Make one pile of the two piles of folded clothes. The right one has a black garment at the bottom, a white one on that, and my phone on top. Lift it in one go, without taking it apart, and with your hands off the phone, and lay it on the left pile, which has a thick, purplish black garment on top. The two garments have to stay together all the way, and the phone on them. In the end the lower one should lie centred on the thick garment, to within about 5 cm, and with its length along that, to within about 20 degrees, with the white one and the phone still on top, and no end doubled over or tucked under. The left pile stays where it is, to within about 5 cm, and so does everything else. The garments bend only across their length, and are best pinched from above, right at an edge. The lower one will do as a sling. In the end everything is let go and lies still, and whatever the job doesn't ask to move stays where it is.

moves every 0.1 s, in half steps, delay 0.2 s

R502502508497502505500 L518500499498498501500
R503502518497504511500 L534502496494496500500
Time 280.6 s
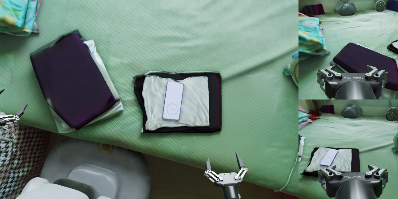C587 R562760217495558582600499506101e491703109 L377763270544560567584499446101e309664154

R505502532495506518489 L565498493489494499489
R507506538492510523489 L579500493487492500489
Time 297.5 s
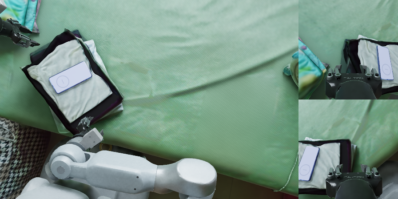C587 R448772241511595530557519420059e529693203 L391769323533595500556481420060e336636264

done
